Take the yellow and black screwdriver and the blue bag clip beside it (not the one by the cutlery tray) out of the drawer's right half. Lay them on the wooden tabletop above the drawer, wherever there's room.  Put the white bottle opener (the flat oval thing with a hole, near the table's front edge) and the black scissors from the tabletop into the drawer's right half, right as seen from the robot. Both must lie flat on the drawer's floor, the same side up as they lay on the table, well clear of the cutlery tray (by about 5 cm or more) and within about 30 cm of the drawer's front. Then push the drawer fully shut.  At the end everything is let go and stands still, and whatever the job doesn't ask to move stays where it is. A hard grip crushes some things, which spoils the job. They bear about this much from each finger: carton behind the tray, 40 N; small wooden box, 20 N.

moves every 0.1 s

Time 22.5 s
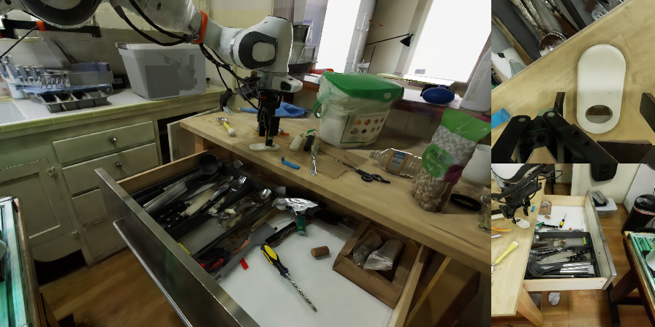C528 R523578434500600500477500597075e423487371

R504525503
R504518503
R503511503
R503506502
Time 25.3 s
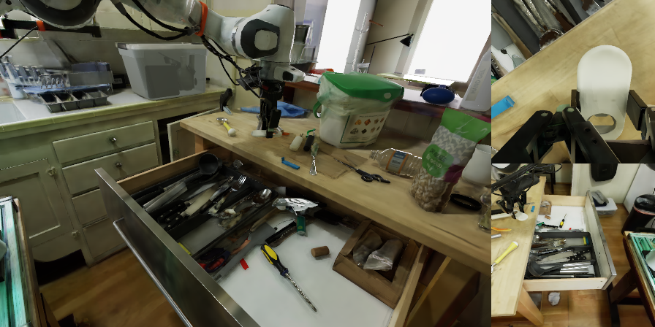C528 R524570435500600500478500598049e423486371

R500503499
R500503499
R500503500
R500502501
hold
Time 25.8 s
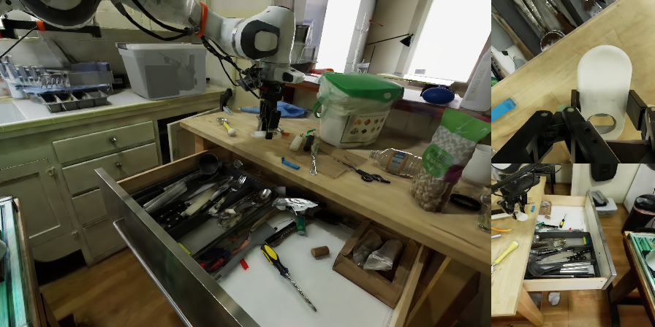C528 R524571434500600500478500598049e423486371

hold
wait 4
R502500494500501500490
R501499488500503500490
R501499474500506500490
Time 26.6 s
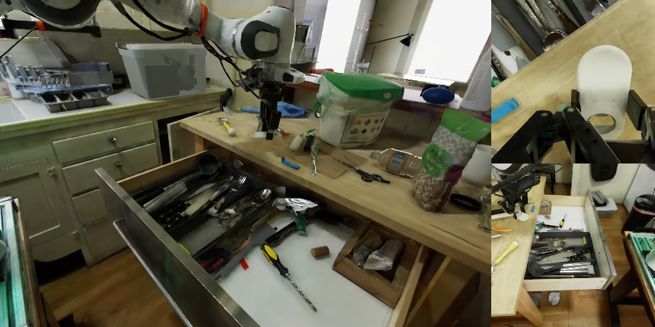C528 R524571433500600499480501598049e423486370

R500497462501509500490
R498495460502509500490
R495494456502510501490
R492495454503511501490
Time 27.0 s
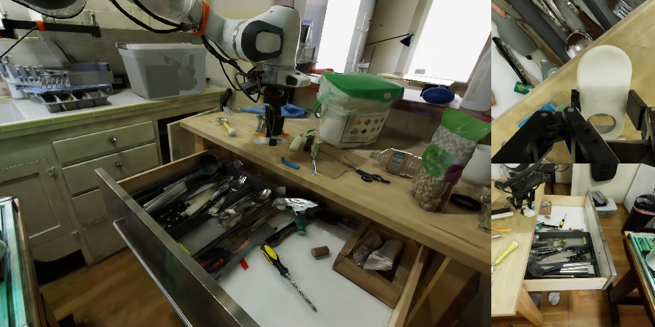C528 R526571421501600498488502599049e422481367

R490497453503512501490
R490498465503510501490
R489500465502510501490
R490502464502510500490
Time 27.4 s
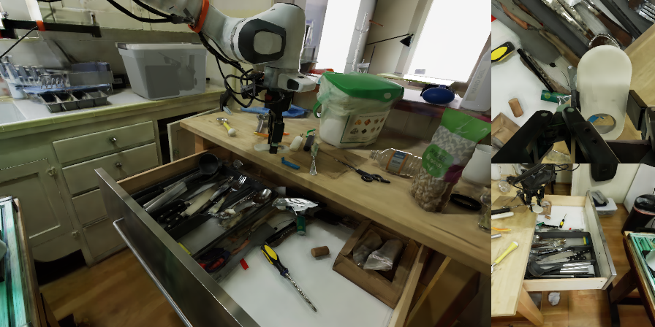C528 R526571408500600498499502600049e420475362

R491504459502512500490
R492503468503509500490
R492504467503510500490
R493506466503510500490
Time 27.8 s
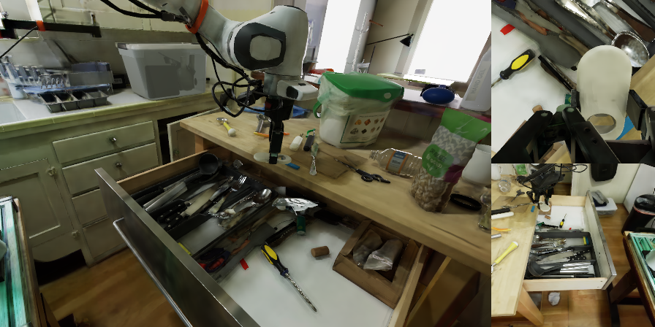C528 R525574396500600497509503600049e418471358

R493509461503512500490
R493507470503509500490
R494509469503509500490
R494511469503510500490
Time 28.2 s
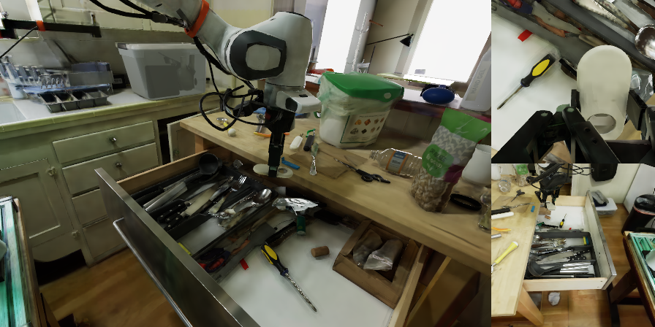C528 R525578385500600498519502598049e417469355

R494514464503512500490
R495510472502509500490
R495512472502509499490
R496514472502510499490
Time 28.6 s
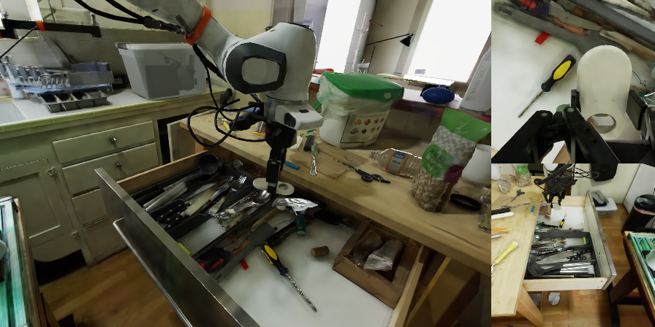C528 R525582374499600498529503596049e418469353

R495518468503511499490
R496514475503509499490
R496517474503509499490
R497519473502510499490
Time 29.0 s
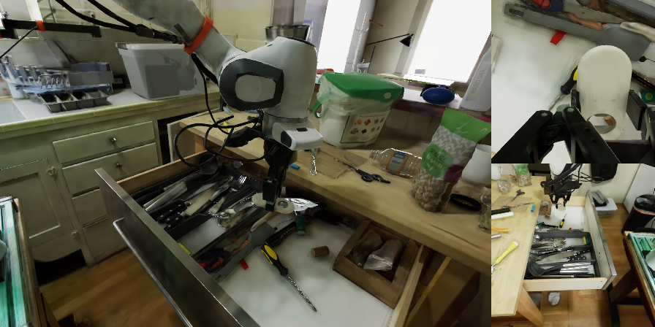C528 R524588364500600498538502592049e419469351

R498523470502511500490
R499519477502509500490
R501522475502509499490
R502524473502510499490
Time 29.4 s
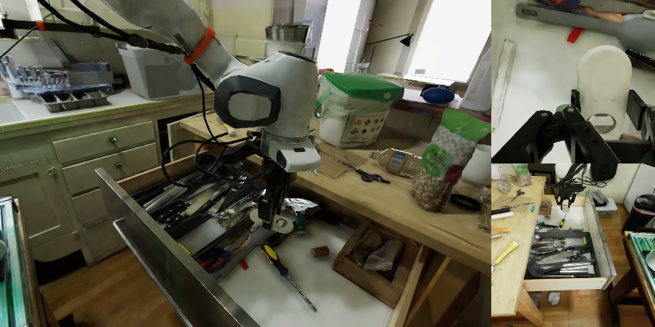C528 R523594355499600499547502588049e420469349

R502528469502511499490
R503523476501509499490
R503525475501509499490
R504526474501510499490
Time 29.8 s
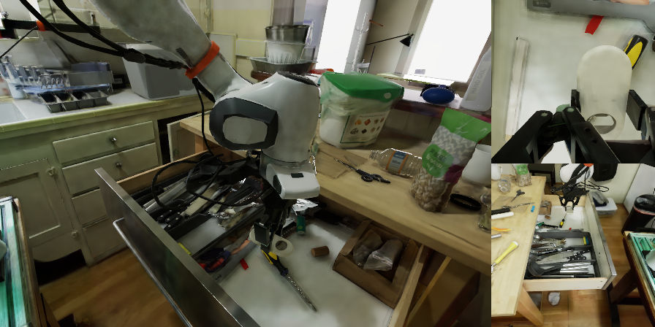C528 R523601345499600499555502583049e423472347

R503529471502511499490
R503524477502508499490
R504529478501507499490
R504533481501507499490
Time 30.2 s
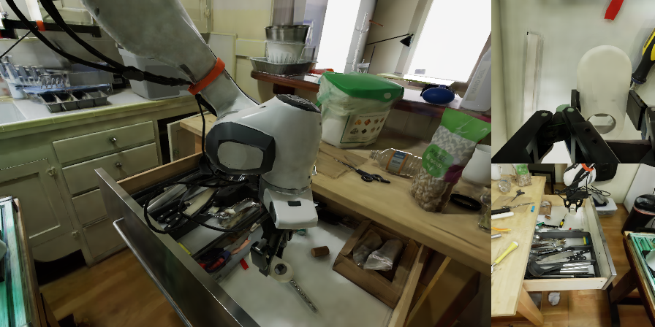C528 R523608336499600499563501578049e426475345

R504540481501507499490
R504533486501506500490
R505537491502504500490
R508541496502503499490
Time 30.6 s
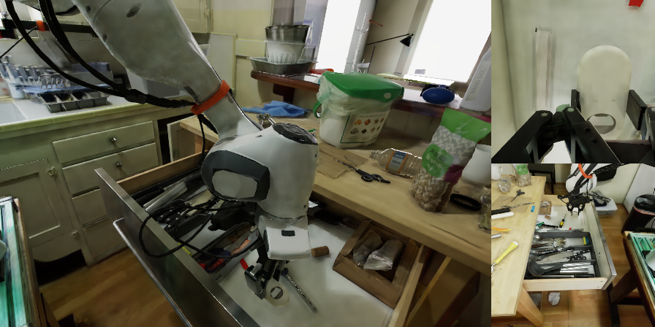C528 R521618330499600498567502574049e430480344

R510536501502502499490
R510534504
R510530506
R511523507503500498490
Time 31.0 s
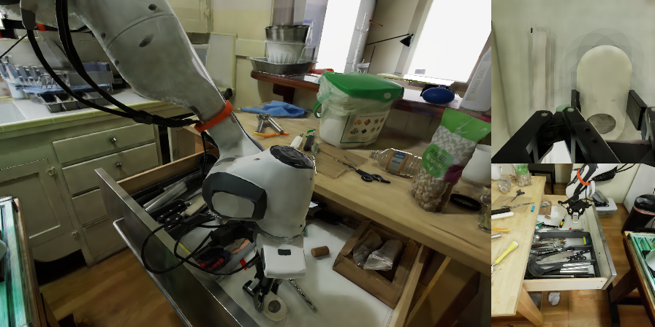C528 R521626329498600497568503573049e433485345

R511518507503500498490
R510512506503500499490
R509507506503499499490
R509504507503499499515
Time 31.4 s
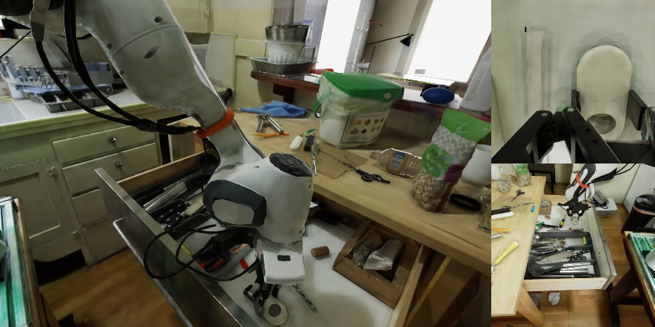C528 R522629329499600497568503573049e435487345

R508503507504499499515
R508504507504499499515
R507504507503499499510
R506498505
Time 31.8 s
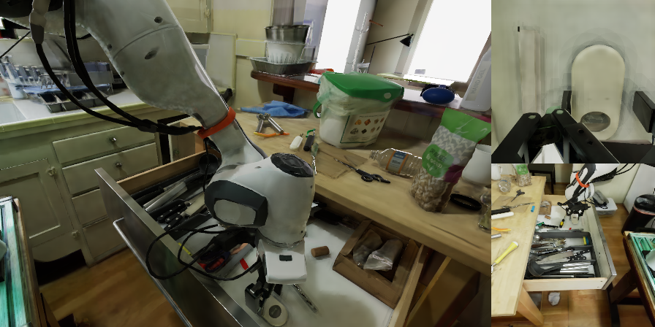C528 R523629330500600499568501573063e435487344

R504492503
R502477502
R500462502
R497459501501500501490
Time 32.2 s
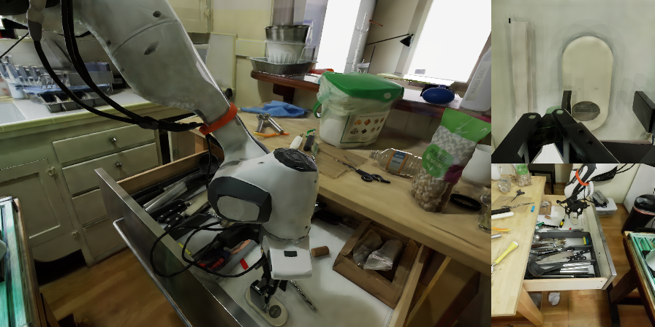C528 R526627331502600499568499573063e435487344

R493459500501500502490
R488470499500500503492
R485482499499499503500
R483491499499499504500
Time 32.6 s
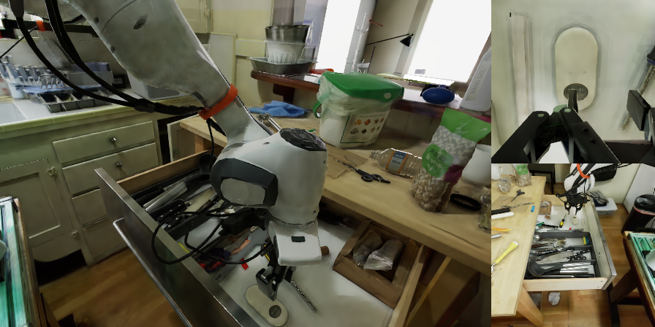C528 R528618331503600501569497573053e432482343

R483495498498499504500
R484495498498499504500
R485494499498499503500
R488494499499499503500
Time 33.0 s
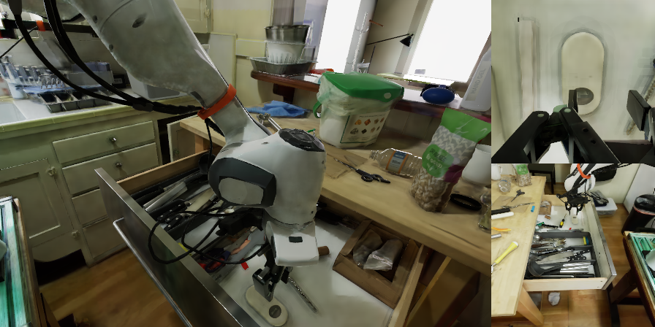C528 R526618331501600501568499573053e431481343

R491494500
R495495499
R498497499
hold
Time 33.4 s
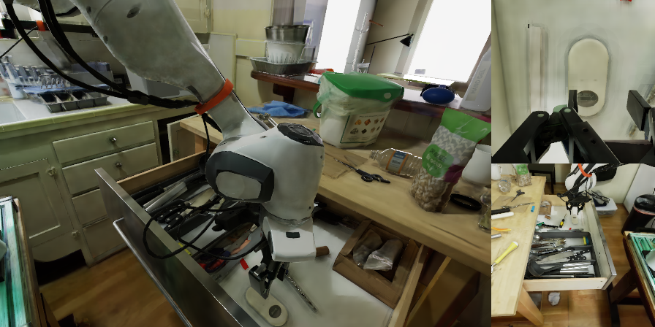C528 R524616331499600500568500574053e430480343

hold
R502502500
R502502500
R502502500
R502502500
R502502500
R502502500
R502502500
R504502506499502499500e501503503
R508503522499507499500e502506509
